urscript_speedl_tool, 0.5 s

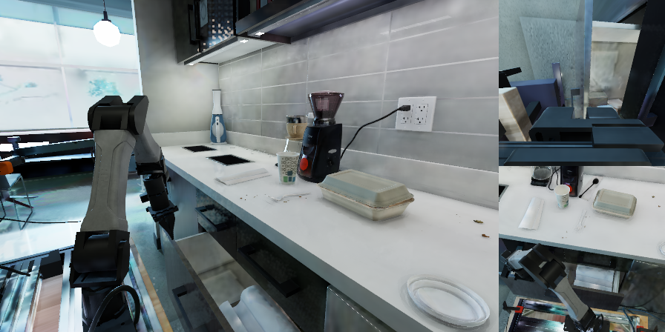R -254 399 729, 15 99 7, 84 -16 52, 0. Camera 287, 0 23 97, 100 1 0

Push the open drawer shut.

speedl(in_tool([-0.002, -0.004, 0.003, 0.00, 0.00, 0.00]), a=5)
rq_move(255)
